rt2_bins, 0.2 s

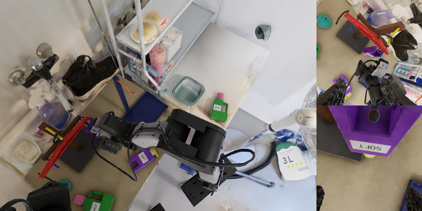R 357 66 177, 48 32 -81, 59 -81 3, 86. L 199 217 508, 64 9 -77, 71 -45 54, 42. Camera 71 30 987, 32 -23 -92, -58 -81 0

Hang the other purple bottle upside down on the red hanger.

0 115 121 132 112 136 148 21 128 128 128 128 128 128 140
